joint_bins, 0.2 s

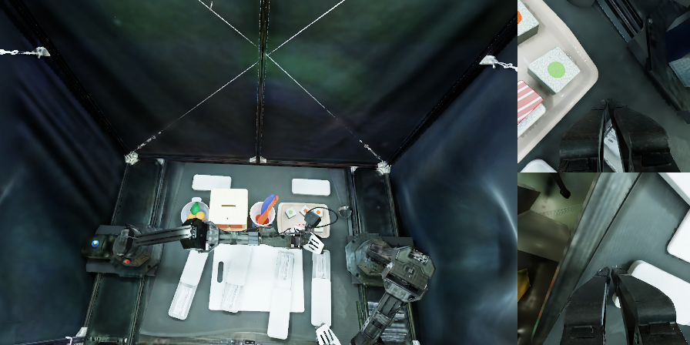R joints 61 13 23 -21 57 44, -289 -243 49, 15 25 -96, 85 46 25, 0. L joints 3 59 -49 20 33 -69, 63 -269 52, 21 -72 -67, -59 -64 50, 0. Camera -212 -6 1234, 43 0 -90, 3 -100 2

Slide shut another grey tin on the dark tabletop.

128 134 132 125 119 133 0 128 133 131 133 121 122 0
